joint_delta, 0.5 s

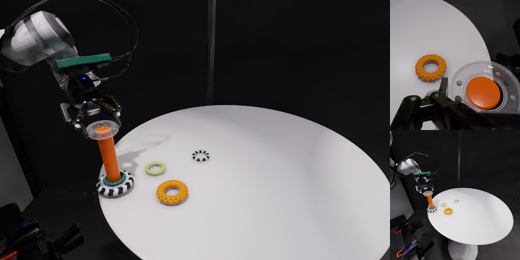R joints 23 15 14 -124 -41 97 -30, 425 110 191, -3 -79 -61, -100 2 2, 86. Camera 186 -486 525, 60 63 -49, 72 -69 -1

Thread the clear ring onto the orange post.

R501583487492452580565460
